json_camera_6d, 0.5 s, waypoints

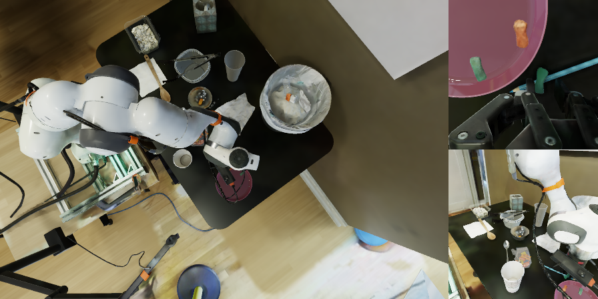R 66 45 1074, 4 4 100, -52 -85 6, 29. Camera 1104, 2 -12 -99
{"arm": {"position": [0.066, 0.045, 1.074], "rotation": [-0.854, 0.520, 0.016, -0.518, -0.853, 0.058], "gripper": 0.029}}

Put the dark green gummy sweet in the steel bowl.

{"arm": {"position": [0.065, 0.046, 1.089], "rotation": [-0.857, 0.515, 0.018, -0.514, -0.856, 0.056], "gripper": 0.029}}
